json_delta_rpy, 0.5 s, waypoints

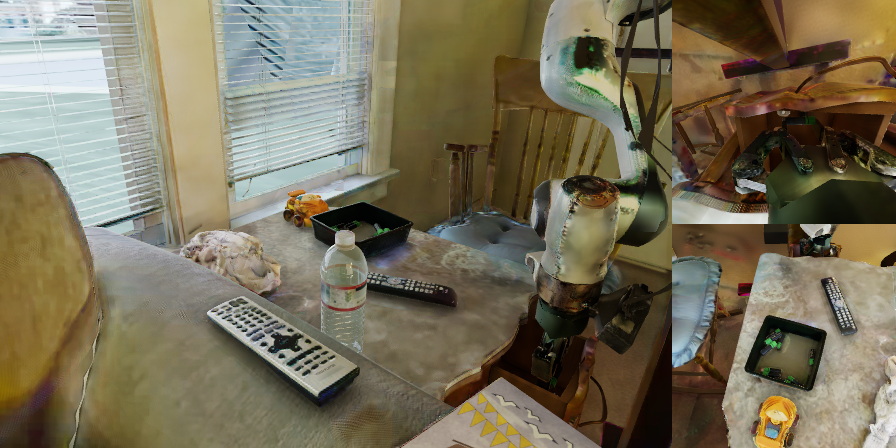R 253 67 -87, -3 -12 -99, 15 98 -13, 50. Camera 222 786 449, 50 -77 -40, -83 -55 2

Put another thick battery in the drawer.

{"arm": {"position": {"x": 0.8, "y": 3.8, "z": -42.2}, "rotation": {"roll": 1.2, "pitch": -0.5, "yaw": -0.4}, "grip": 0.12}}
